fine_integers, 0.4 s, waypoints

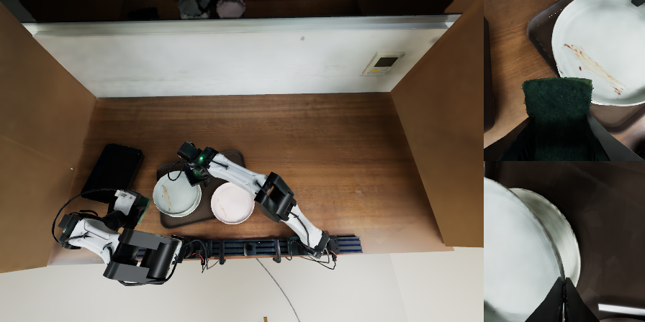R 267 218 77, -5 37 -93, 50 -80 -34, 3. L 151 410 135, 53 -23 -82, -41 -91 0, 40. Camera 21 32 913, 36 -1 -93, -3 -100 0
26654,21799,7684,-26666,-7229,-721,289,15096,40999,13505,28183,-6010,8952,3988

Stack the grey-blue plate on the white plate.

26489,21949,7037,-26768,-7183,-755,0,15093,41010,13487,28185,-6017,8950,0
